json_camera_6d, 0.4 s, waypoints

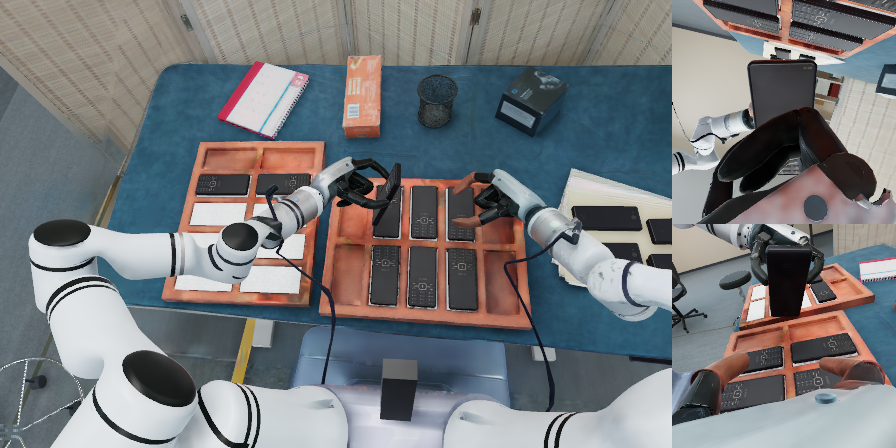R 225 -30 803, -89 14 43, 17 -77 61, 65, tips -6 81 134, -13 139 147, -18 83 83, -33 84 73, -48 86 62. L 91 -63 805, 99 13 -2, 12 -78 62, 54, tips 11 86 127, 27 131 147, 33 80 94, 46 78 77, 62 74 66. Camera 889, -12 -44 -89
{"right": {"position": [0.225, -0.030, 0.803], "rotation": [-0.417, -0.617, -0.667, 0.167, -0.774, 0.611], "gripper": 0.065, "thumb": [-0.006, 0.081, 0.134], "index": [-0.013, 0.139, 0.147], "middle": [-0.018, 0.083, 0.083], "ring": [-0.033, 0.084, 0.073], "little": [-0.048, 0.086, 0.062]}, "left": {"position": [0.091, -0.063, 0.805], "rotation": [-0.065, 0.615, 0.786, 0.120, -0.777, 0.618], "gripper": 0.054, "thumb": [0.011, 0.086, 0.127], "index": [0.027, 0.131, 0.147], "middle": [0.033, 0.080, 0.094], "ring": [0.046, 0.078, 0.077], "little": [0.062, 0.074, 0.066]}}

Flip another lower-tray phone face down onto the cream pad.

{"right": {"position": [0.188, -0.038, 0.804], "rotation": [-0.278, -0.646, -0.711, 0.157, -0.761, 0.629], "gripper": 0.074, "thumb": [-0.006, 0.082, 0.133], "index": [-0.013, 0.138, 0.147], "middle": [-0.018, 0.083, 0.083], "ring": [-0.033, 0.084, 0.073], "little": [-0.048, 0.086, 0.062]}, "left": {"position": [0.124, -0.065, 0.791], "rotation": [0.074, 0.646, 0.760, 0.136, -0.761, 0.634], "gripper": 0.032, "thumb": [0.011, 0.086, 0.128], "index": [0.027, 0.131, 0.147], "middle": [0.033, 0.080, 0.094], "ring": [0.046, 0.078, 0.077], "little": [0.062, 0.074, 0.066]}}
